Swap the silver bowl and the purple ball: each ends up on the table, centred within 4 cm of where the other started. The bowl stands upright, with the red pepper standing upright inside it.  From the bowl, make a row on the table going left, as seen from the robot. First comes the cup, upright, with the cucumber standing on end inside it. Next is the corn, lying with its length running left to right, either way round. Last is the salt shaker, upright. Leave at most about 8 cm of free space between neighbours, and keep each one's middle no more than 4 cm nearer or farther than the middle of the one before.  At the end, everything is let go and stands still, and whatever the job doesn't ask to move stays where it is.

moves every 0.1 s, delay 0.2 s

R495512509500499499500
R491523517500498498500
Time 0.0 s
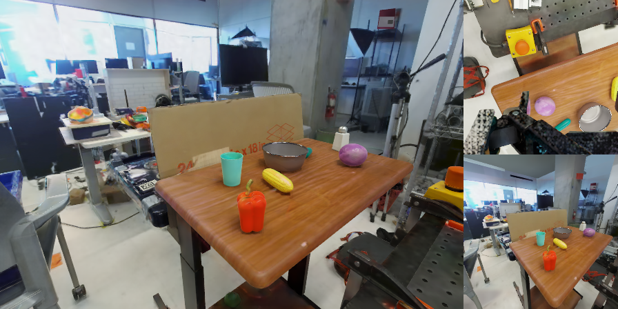C519 R605480352483599498409484461088e644398238

R483543531500495497500
R477557542500493495500
R473567549500492494500
R472572553499491494500
R472573555499491494500
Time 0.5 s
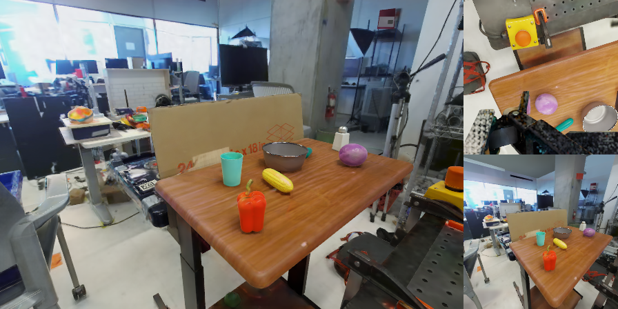C519 R599493360487599500410488457088e639395250

R472571558499492495500
R473569560499492495500
R473569561500492495500
R473569562500491494500
R473569561501491494500
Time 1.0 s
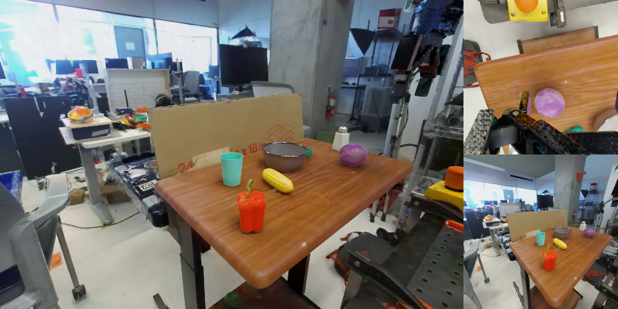C519 R589518377493600499414494449088e623393278

R474562555501492495500
R476555549501493496500
R483536536500495498500
R488519525500497499500
R493506516
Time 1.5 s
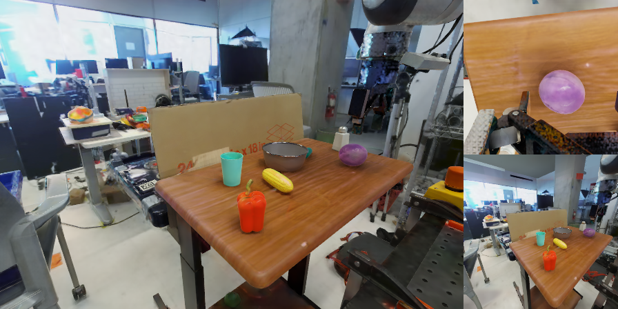C519 R581540392500600499418500442088e607401300

R495499510
R496497506
R496498504
R497499503
R498500502
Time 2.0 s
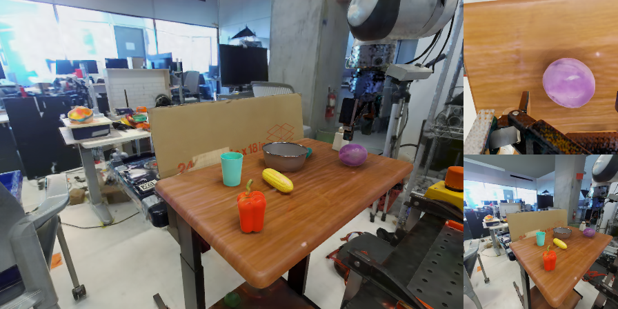C519 R580542396501600500419501442088e604404305

hold
hold
hold
hold
hold
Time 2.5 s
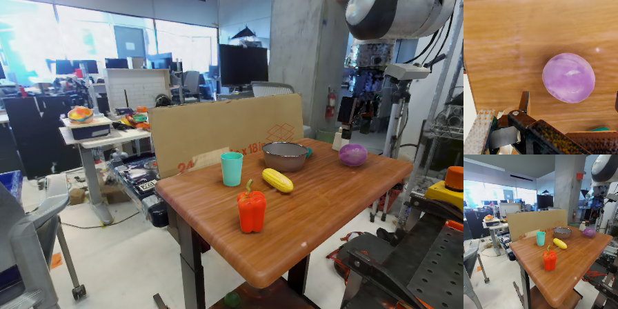C519 R580542397500600500419500441088e603405305

hold
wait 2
R499514497
R498529496
R499539496
R500544499
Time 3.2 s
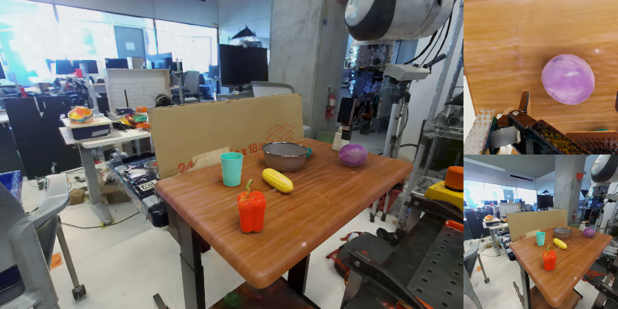C519 R579543396500600498419499441088e602406307

R501533502
R502519504
R502507506503500501500
R501499506503500501500
R501498506503500502500
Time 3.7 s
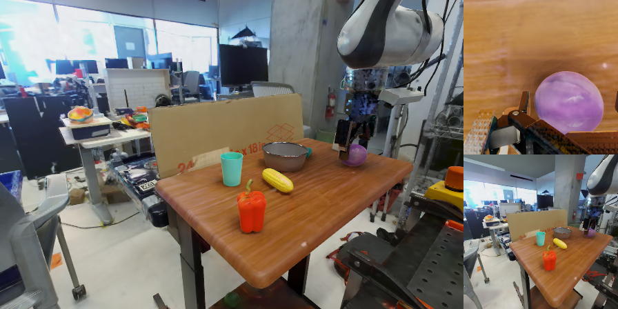C519 R579555394501600497419500441088e599410311

R501498505503500501500
R501499503502500501460
R501499500501500501460
R500500498501500500460
R500500497500500500460
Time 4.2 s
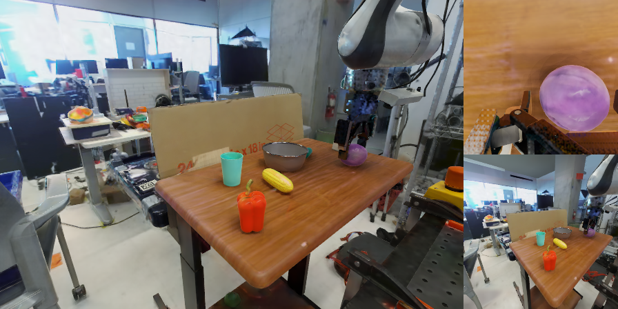C519 R579554396500600500419500441075e599410312

R500500497500500500460
R501499497500500500460
R501499497500500500460
R501499498500500500460
R501499498
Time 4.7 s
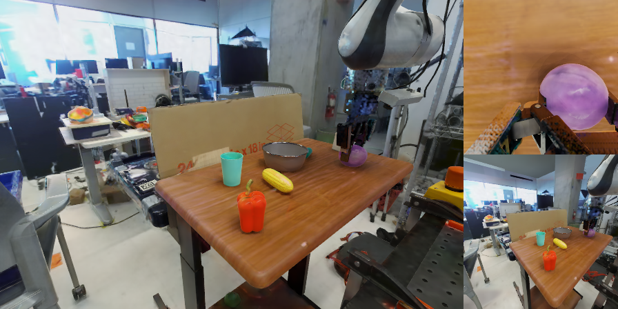C519 R579555396500600500419500441057e600410312

R500499498
R500499499
hold
R496487497
R491475493
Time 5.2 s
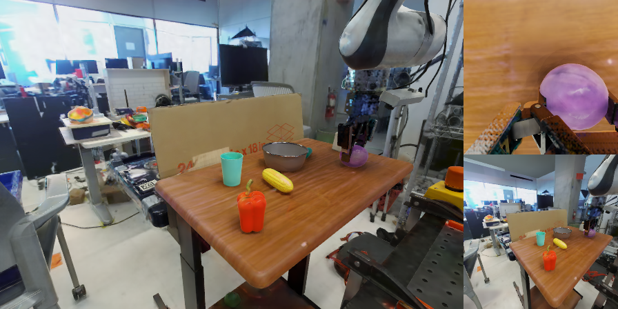C519 R579554395500600500419500441057e600409311

R473470477
R457469460
R443478445
R437487437
R444499441498501498490
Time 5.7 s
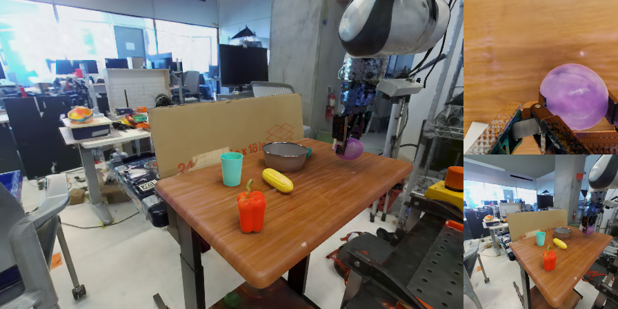C519 R569547388498600501420499440057e600406305

R453508449499502498490
R471516468
R484522482501502498490
R494521495
R499519502
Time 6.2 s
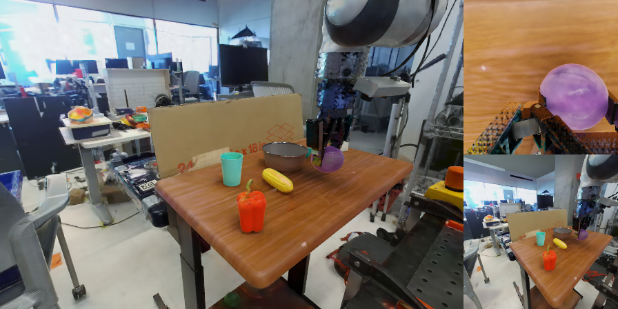C519 R550548369498600499420498440057e597403298

R499517505
R498515505
R498512505
R497510505
R497508505
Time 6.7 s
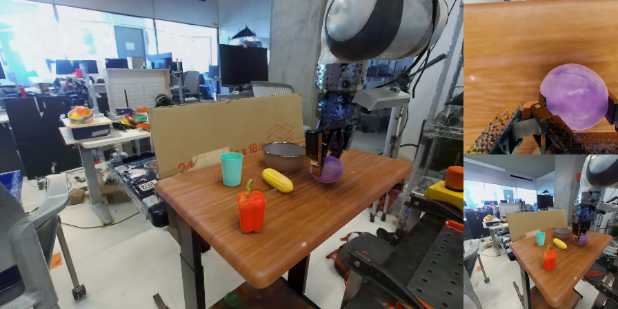C519 R551553368499600500420499440057e595404299

R497506505
R496506505
R496506505
R497505505
R497504505
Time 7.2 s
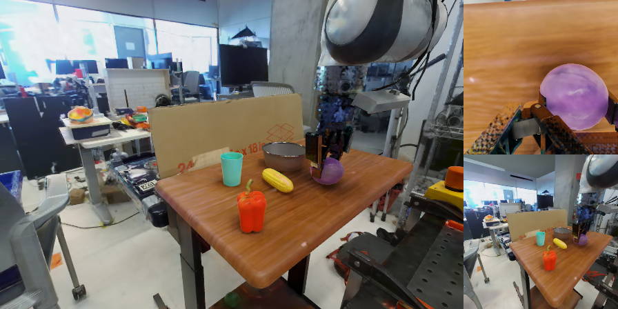C519 R551553368499600500420499440057e594405299

R498503504
R498501502
hold
hold
hold
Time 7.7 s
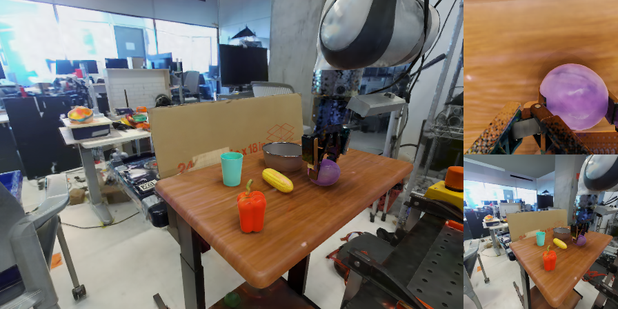C519 R550555369499600500419500441057e593406300

R502499499
R502499499
R502499499
R502499499
R502499499
R502499499
R502499499
R502499499
R502500499
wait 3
R501499498499500500531
R501498498499500500531
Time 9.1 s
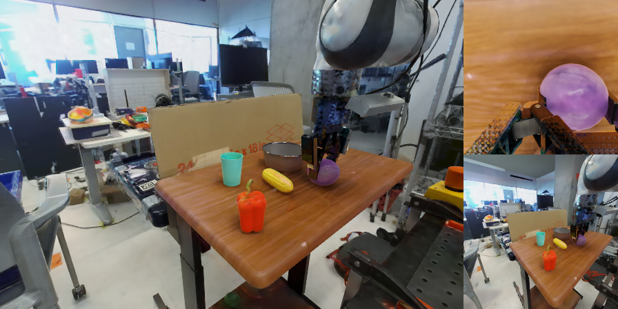C519 R550555370500600500419500441057e593406300

R499483499500500500531
R498467501500500500524
R487453508502503498514
R477443515503506496505
R459450526505510493460
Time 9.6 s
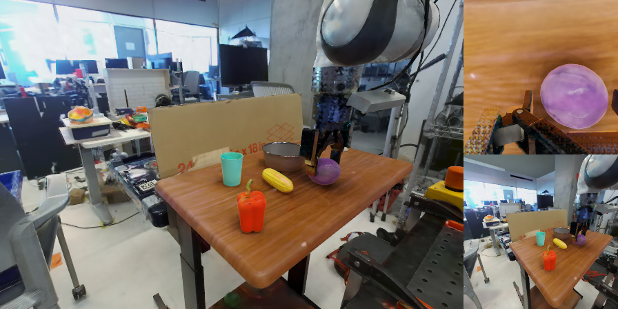C519 R550550370501600500419501441088e593405299

R447463534507513490460
R439484541507515487460
R435503547507516485460
R442521546506514486470
R449532544506512488480
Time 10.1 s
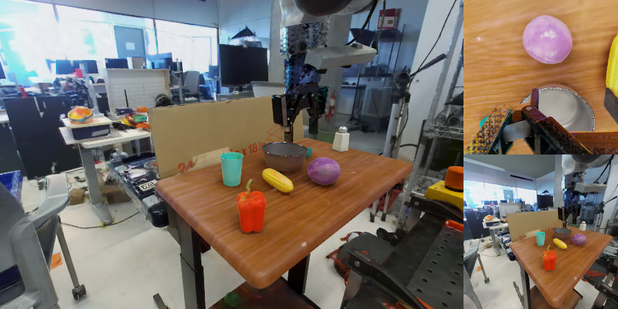C519 R534534378513599506412514455060e589406296

R466529534504508492489
R479521524502505495500
R489510516501502497500
R494502511
R495499507
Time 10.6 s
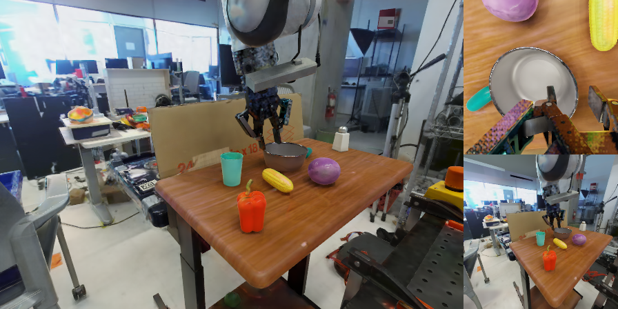C519 R522542387524597509410525464040e575418301

R495499505
R495502504
R497504503
R498504501
R499503500
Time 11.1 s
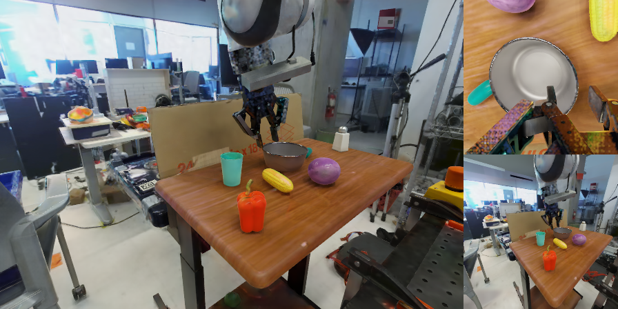C519 R521541389524597510410526465040e574420302

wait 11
R500499498
R500499498
R500499498
hold
hold
hold
hold
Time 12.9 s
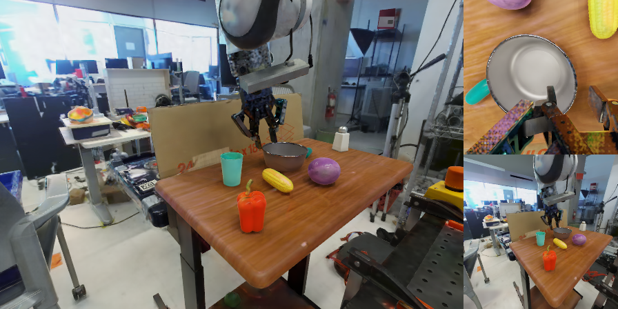C519 R521542389524597509410526465040e574421303

hold
R501511500
R502520501
R501526502
R499530504
R496525506
R495519507
R494512508
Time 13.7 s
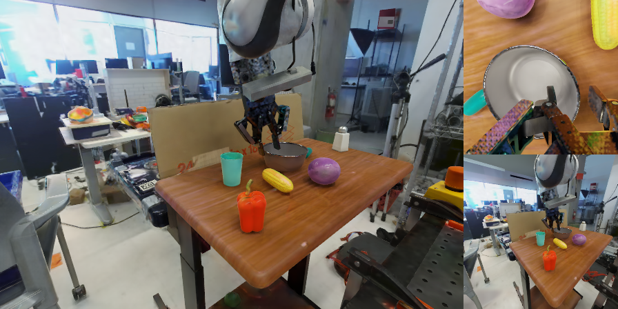C519 R523548387525596507410526465040e573422304

R494508508
R495506507
R496504506
R497503505501500500460
R498501504501500500460
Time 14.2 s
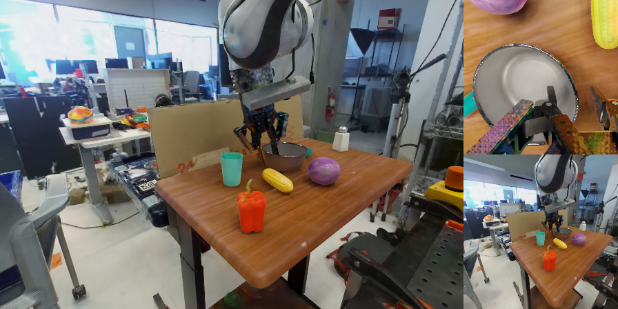C519 R522550388524597509410526465040e572423305

R499500502500500500463
R500499501500500500473
R501499501500500500483
R501499500500500500492
hold
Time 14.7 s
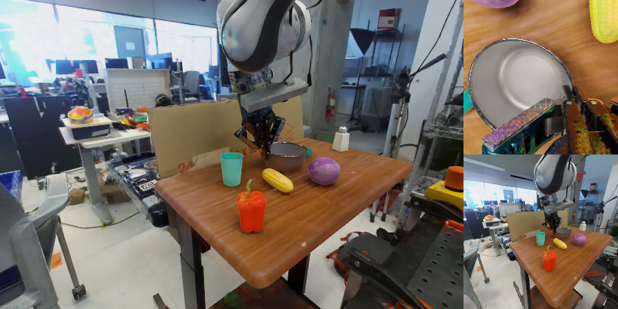C519 R521551389524597509410526465004e572424305

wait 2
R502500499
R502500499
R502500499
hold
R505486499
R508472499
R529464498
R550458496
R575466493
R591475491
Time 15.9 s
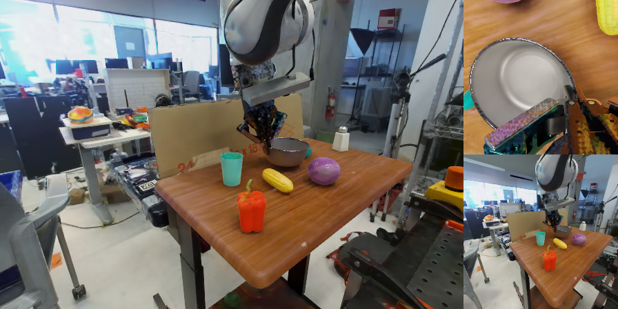C519 R525545392523597510409525467003e575421304

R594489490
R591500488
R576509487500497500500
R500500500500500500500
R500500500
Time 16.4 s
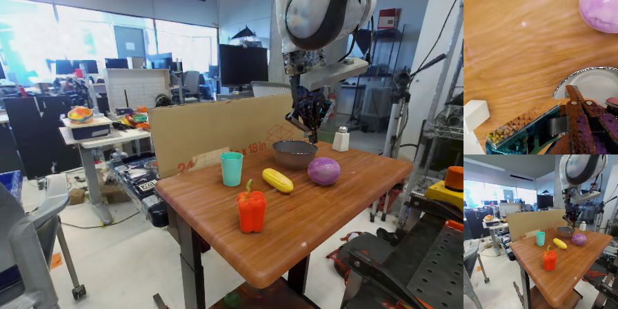C519 R558542393525597508409526468000e586411302

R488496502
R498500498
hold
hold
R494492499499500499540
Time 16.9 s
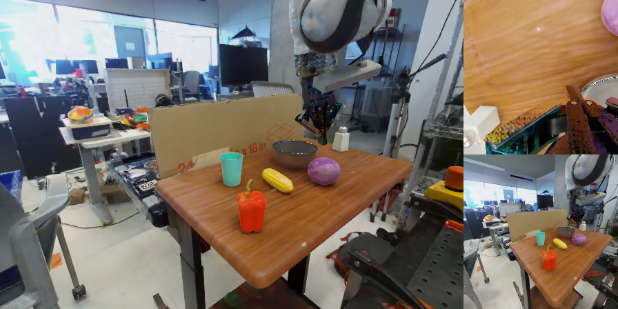C519 R558542393524597509409525468000e588409302

R487484499499500499540
R468482499499499499537
R449482499499499499528
R436490498499499499518
R430500499499499498509
